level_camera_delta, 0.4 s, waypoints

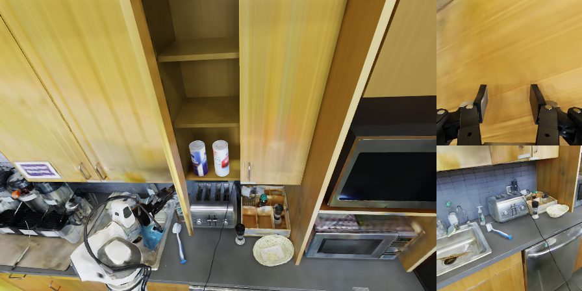R -217 599 506, 53 17 83, 46 -88 -11, 49. Camera 1286, -4 61 79, 100 7 0

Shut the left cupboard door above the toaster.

R571492510503502499501
